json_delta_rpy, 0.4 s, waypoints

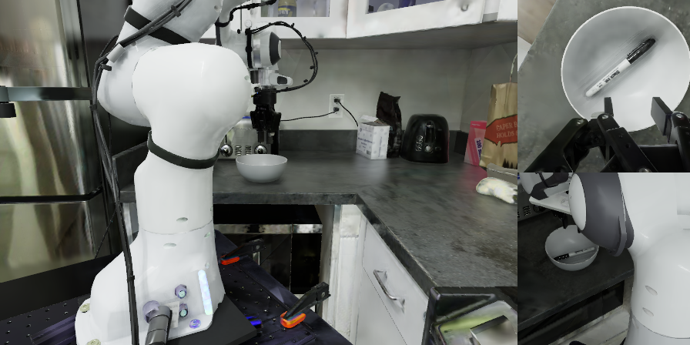R 442 395 130, 0 -2 -100, -1 100 -2, 45. Camera -149 -447 298, 54 80 -26, 83 -56 0

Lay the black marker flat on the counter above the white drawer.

{"arm": {"position": {"x": -14.9, "y": -4.1, "z": -67.6}, "rotation": {"roll": 1.1, "pitch": -3.1, "yaw": -44.9}, "grip": 0.51}}
